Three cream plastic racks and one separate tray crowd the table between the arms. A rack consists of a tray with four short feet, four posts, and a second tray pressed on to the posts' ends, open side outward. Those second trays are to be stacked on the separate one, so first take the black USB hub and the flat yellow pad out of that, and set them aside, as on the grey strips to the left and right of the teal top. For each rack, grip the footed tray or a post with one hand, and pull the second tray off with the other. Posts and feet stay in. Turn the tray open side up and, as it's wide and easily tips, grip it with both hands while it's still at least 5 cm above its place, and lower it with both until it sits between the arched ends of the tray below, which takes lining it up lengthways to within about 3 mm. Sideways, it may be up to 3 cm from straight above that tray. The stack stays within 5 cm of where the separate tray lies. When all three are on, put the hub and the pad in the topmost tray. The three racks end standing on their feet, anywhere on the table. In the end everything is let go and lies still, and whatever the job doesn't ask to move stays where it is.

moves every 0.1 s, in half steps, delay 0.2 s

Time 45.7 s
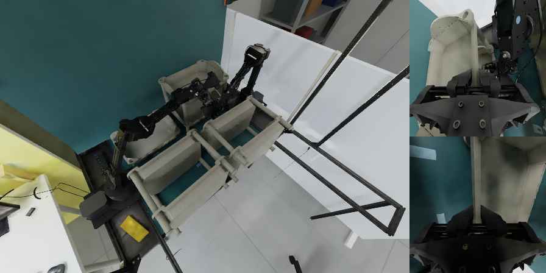C556 R500707432454586519443454568010 L502655432531563572553551432015

R503504497 L497494503
R501502496496504499491 L499494503
R501502496 L499494503
R503504497496504499491 L499496503
R503504497496504499491 L499496503
R503504497 L499496503
R503504497
R503504497
R503504497495504497491 L499498503503500501490
R503504497495504497491 L497496505505500503490
R503504495493504498491 L497496505506500504490
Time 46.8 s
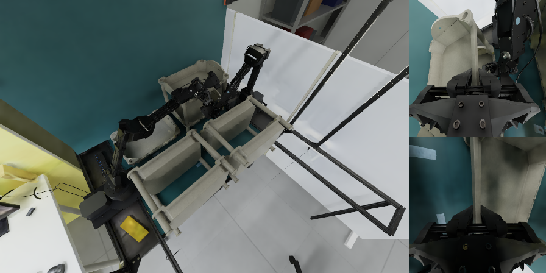C556 R500707431454586519443454568010 L502654432531562572553552433015

R503504495493504498491 L497498503506498506490
R503504495493504498491 L496498501508498506490
R503504495493504498491 L498498501508498504490
R503504497495504497491 L499504498506498504483
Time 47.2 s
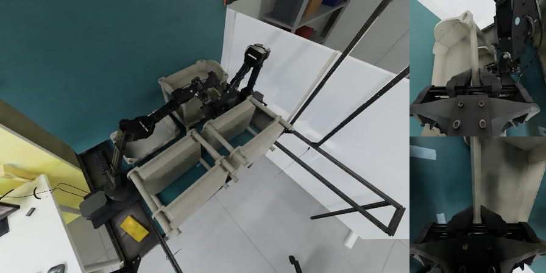C556 R500707432454587519443455569010 L501653433529560574551556435018

R503504495495504497491 L499512498502498508482
R503504495496504499491 L503514495502500506481
R503504495 L503514495
R503504495 L503514495
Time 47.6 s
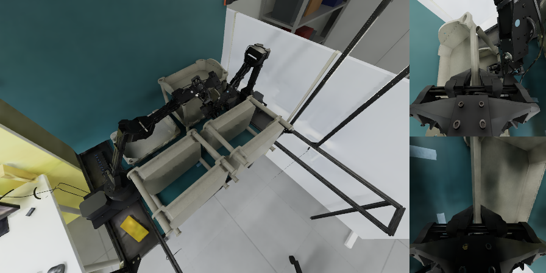C556 R500707432455587518442456569010 L501650434528557578550560438020

R503504495 L501514496
R503504495 L501516496
R503504495 L503516495
R503504495 L503514495
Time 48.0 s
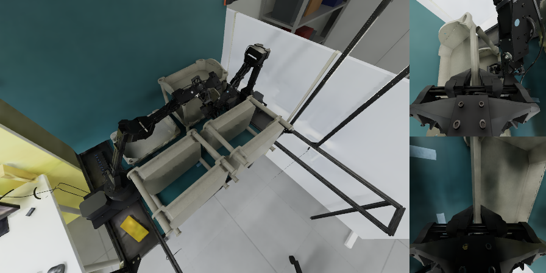C556 R500707432455587519443455569010 L501650434528556578550561438020

R503504495 L503512495
R503504495 L503510495
R503504497 L503512495
R503504497 L501510497
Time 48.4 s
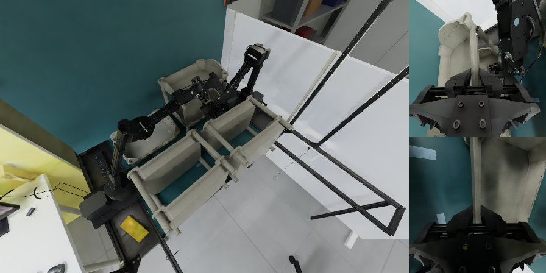C556 R500708432455587519443455569010 L501651433527556578549561438020

R503504497 L501508497
R503504497 L503510497
R503504497 L503508497
R503504497 L503508497
R503504497 L503506497
R503504497 L502506499
R503504497 L502508499
R503504497 L502506499
R503504497 L502506499
R503504497 L502504499
R503504497 L502506499
R503504497
R503504497 L502504499
R504504499
R504504499
R504504499 L499504503
R504504499 L495506504
R504502499 L493506504501500502490
R504502499 L492504507
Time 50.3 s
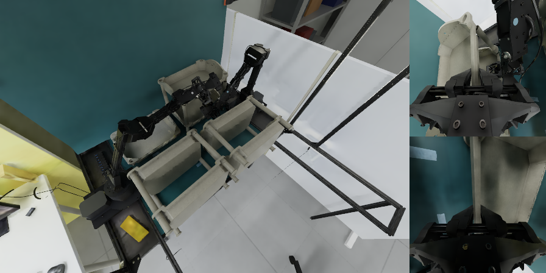C556 R500708431455587518443456569010 L501651433527557578550561438020

R504502499 L490508508503498503490
L490508508504498505490
L490510509504498505490
L489508510504498505490
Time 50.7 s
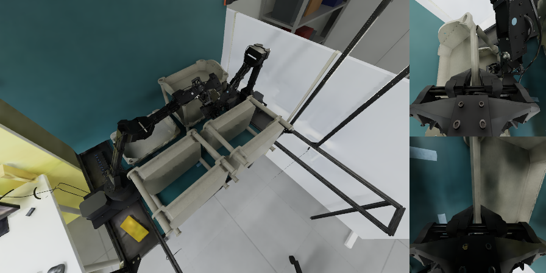C556 R500708431455588518443456570010 L501652433528556578549561438019

L490510509504498505490
L492512507504498505490
L492510507
L490512508
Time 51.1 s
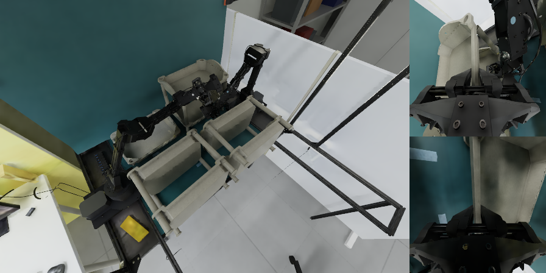C556 R500708431455587518443457570010 L501652433527555579549563439019

L490510509
L490510508
L490512508
L490512508
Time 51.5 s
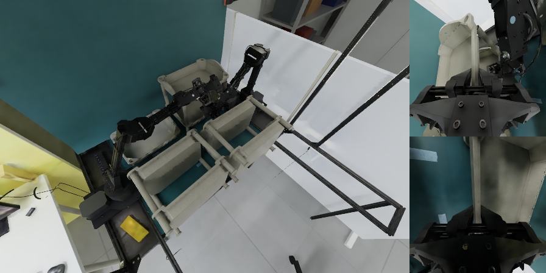C556 R500708431455588518443457570010 L501652433527554580548564440019

L490510509
R503502501 L492510507
R503502501 L492510507
R503502501 L492510507
R503502501 L494510506
R503502501 L494510506
L492508507
L494508506
L495506504
L495506504
L495506504
L495506504
L495506504
L495506504
L495506504
L495506504
L495506504
L495506504
L495506504
L495506504
L498502501
L501498497
L503488495
L504480494501500502490
L504472494
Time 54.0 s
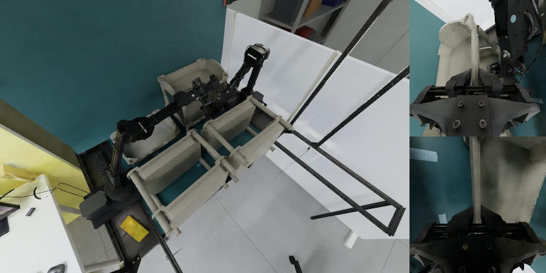C556 R500708431455588518443457570010 L501652433526554580548564441019

R503502501503500501491 L506464494
L507460496
L509460495
R502500499 L509454495506502498490
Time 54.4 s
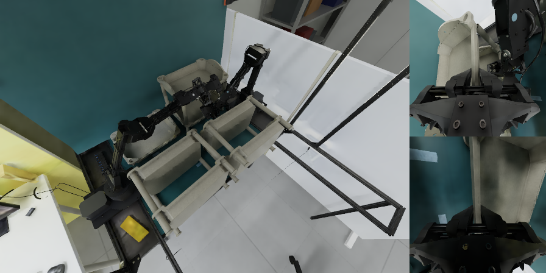C556 R500708431454587518444456570010 L500652432524556579547564440019

L509450495505502496490
R503500501503500501491 L511444494507502496490
L511440494509504495490
L511444494508504493490
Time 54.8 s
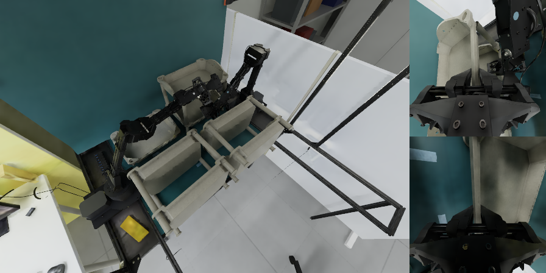C556 R500708431454587518444456570010 L500652432522558578546564439019

L513444494510504492490
L516448492510502491490
L518448490510504491490
L518446490510504491490
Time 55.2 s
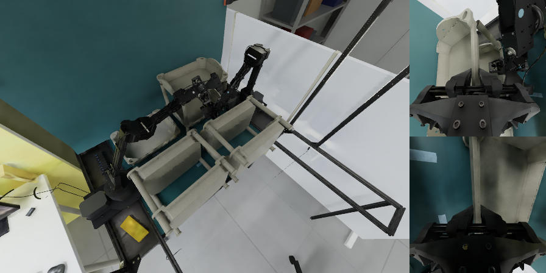C556 R500708431454587519445455570010 L499651433521559578545565439019

L518448490508504491490
L517452488508504491490
L515466487504504494490
L513478487
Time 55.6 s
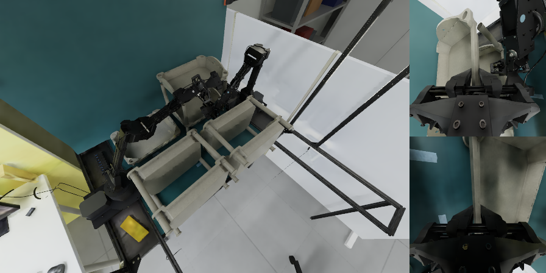C556 R500708431454587519445455570010 L500648434522557579547565440019

L513480487
R502500506 L511486488
L507490489
L506492492
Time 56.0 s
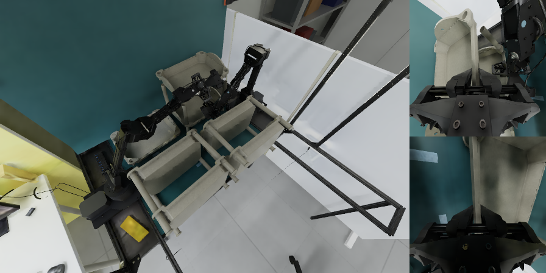C556 R500708431454587519445455570010 L500646434523555580547565441017

R501502504 L504492492
R501502504
R501502504
R499500504
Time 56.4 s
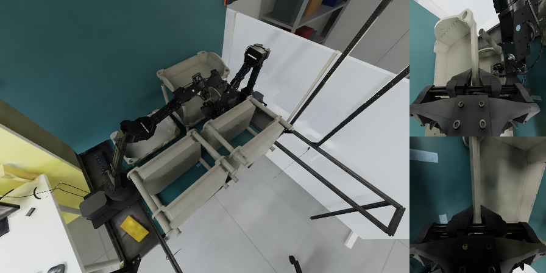C556 R500708430454587518444455570010 L501645432525555580547565440017

R499500504
R499500504
R500500506
R500500506502500499528 L499498496496498499490
R500500506502500499528 L498492494494498500490
R499500504502500499521 L499486490489498499490
R496496501 L503490489485498501490
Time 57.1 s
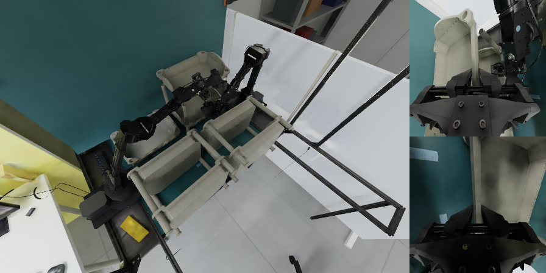C556 R501708431454587519444456570024 L501644432524556579547564440017

R509472495 L493496485488498502490
R522446489 L484512484490498503490
R523428482499496503500 L474504471495500504490
R522424478497492503500 L461484458
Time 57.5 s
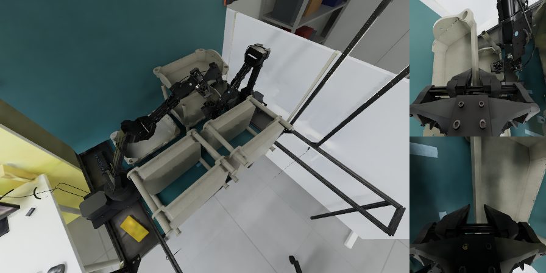C556 R502707431455587520443455569036 L499638429524560576549561437015

R511430477497488503500 L454472450
R504436480499486503500 L452474449498498501490
R498440482498484501500 L452488449
R494442483498482501500 L449496447
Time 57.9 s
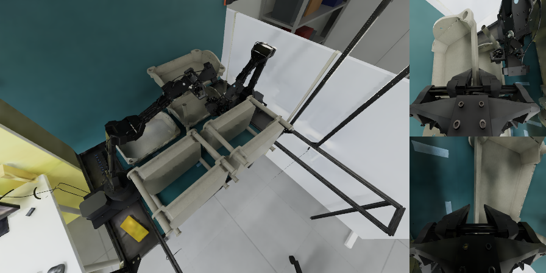C556 R507695429455587518438454564036 L491632421524561576549560437015

R487444485496482501500 L447504448
R481446487496482501500 L446508450497498503490
R478446490498482501500 L446514450
R474448492498482501500 L446518452497496503490
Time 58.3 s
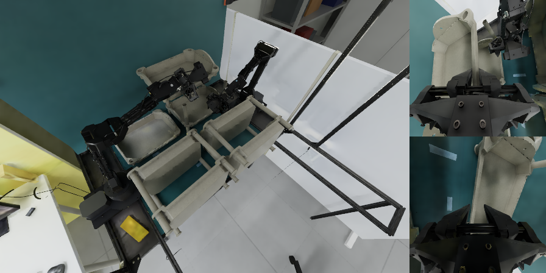C556 R507688427455588513429455555036 L480627411524561576550560437015

R472450492498482501500 L446524452497496503490
R468450494498482501500 L445530455497498505490
R466452492498482501500 L447534454497498505490
R464452493496482501500 L445536455497498505490
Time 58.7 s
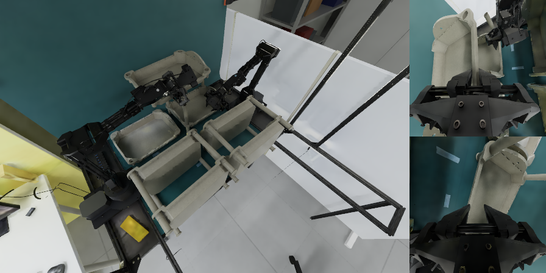C556 R504682427455589509422456545036 L470626402523560576551559438015

R460454492498480501500 L450542455496498506490
R458454493498480501500 L450544457497498505490
R454454494500480500500 L450550457497496505490
R452452495500480500500 L452556457496496506490
